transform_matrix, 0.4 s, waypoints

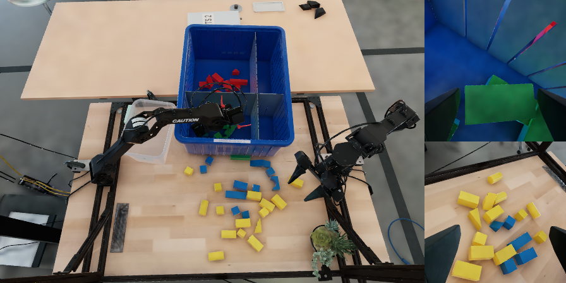R -122 -254 229, -43 71 -56, 61 69 40, 73. L 245 20 68, 60 9 -80, 43 -88 23, 67. Camera -334 20 1026, 44 0 -90, -2 -100 -1
right matrix: -0.668 0.607 -0.432 -0.122 0.166 0.687 0.708 -0.254 0.726 0.401 -0.559 0.229; gripper: 0.073
left matrix: 0.678 0.428 0.598 0.245 0.476 -0.875 0.086 0.020 0.560 0.227 -0.797 0.068; gripper: 0.067

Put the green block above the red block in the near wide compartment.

right matrix: -0.668 0.611 -0.424 -0.122 0.185 0.689 0.701 -0.253 0.721 0.390 -0.573 0.226; gripper: 0.072
left matrix: 0.679 0.425 0.599 0.237 0.475 -0.876 0.083 0.023 0.559 0.228 -0.797 0.096; gripper: 0.068
